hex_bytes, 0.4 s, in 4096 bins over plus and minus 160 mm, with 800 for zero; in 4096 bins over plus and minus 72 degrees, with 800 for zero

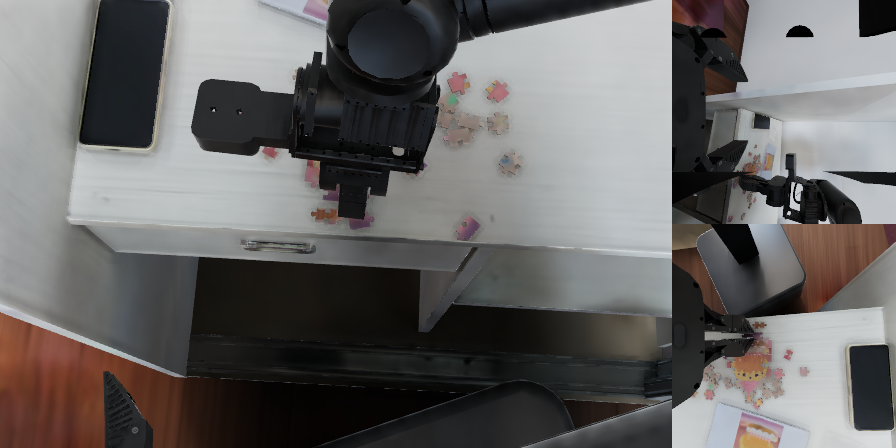R 18 779 232, 0 100 0, 12 0 99, 8. L -227 640 52, -14 26 95, 99 2 14, 108. Camera 797, 0 97 25, 100 0 0

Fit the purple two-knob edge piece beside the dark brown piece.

83E8487978027FB7FFE6E800800800800800800000
